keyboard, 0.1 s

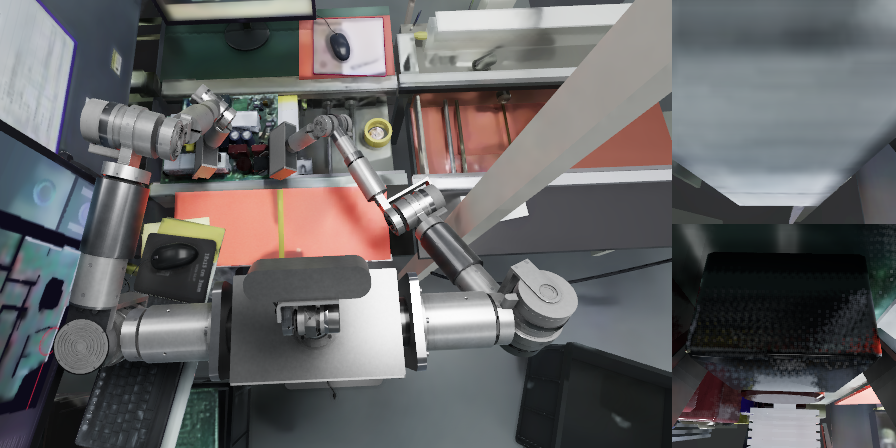R -248 1114 543, -67 74 -1, 4 3 -100, 58. L -450 1085 532, -56 83 -1, 4 1 -100, 80. Camera 1248, -1 96 29, 100 1 0

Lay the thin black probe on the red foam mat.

R> d1 r6 x2 L> d1 r5 j1
